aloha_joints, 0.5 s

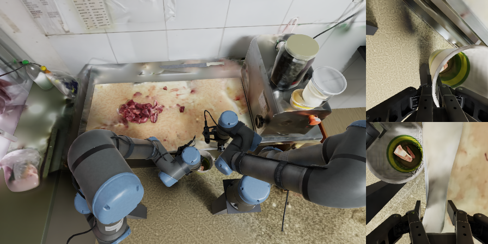R joints -44 -74 -155 -42 90 -44, 263 -252 13, 0 -1 -100, 100 -2 0, 47. L joints -144 -111 -134 -19 91 -95, 161 -114 -42, 9 -10 -99, 64 -75 13, 8. Camera -125 -44 1058, 46 -2 -89, -5 -100 -1
[-2.519, -1.930, -2.332, -0.324, 1.583, -1.663, 0.09, -0.773, -1.296, -2.698, -0.725, 1.573, -0.760, 0.53]

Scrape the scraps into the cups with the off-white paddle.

[-2.519, -1.930, -2.332, -0.324, 1.583, -1.663, 0.00, -0.771, -1.296, -2.698, -0.722, 1.574, -0.758, 0.49]
